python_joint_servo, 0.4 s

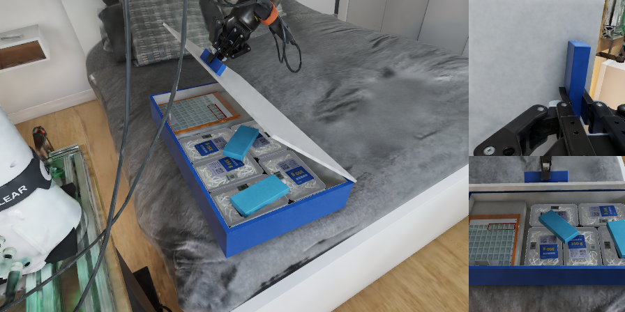R joints 20 43 2 -85 17 83 -77, 440 269 363, -75 4 -66, -66 -10 74, 16. Camera 216 -453 682, 24 72 -65, 91 -40 -11
arm.servo_j([0.354, 0.754, 0.028, -1.476, 0.294, 1.456, -1.345])
arm.gripper.move(0.016)

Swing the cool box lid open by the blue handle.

arm.servo_j([0.364, 0.792, 0.021, -1.394, 0.273, 1.399, -1.305])
arm.gripper.move(0.056)
